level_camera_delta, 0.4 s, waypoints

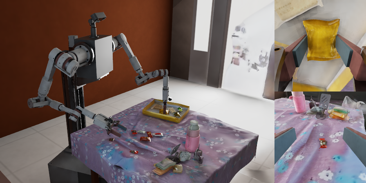R -82 766 1377, 88 35 -33, -34 -3 -94, 78. L 217 848 1877, 0 100 0, -12 0 -99, 48. Camera 884, 0 34 94, 100 0 0

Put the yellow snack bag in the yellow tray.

R509506509509494503489 L500492500500500500520
